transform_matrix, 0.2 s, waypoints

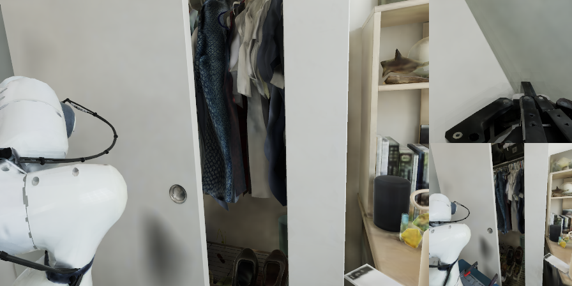R 332 840 243, 65 41 -64, -12 89 44, 0. Camera -150 -413 481, 83 53 -17, 53 -85 -7
matrix: -0.747 -0.125 0.653 0.332 0.208 0.889 0.407 0.840 -0.632 0.440 -0.638 0.243; gripper: 0.000

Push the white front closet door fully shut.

matrix: -0.752 -0.125 0.647 0.339 0.189 0.900 0.392 0.821 -0.632 0.417 -0.654 0.243
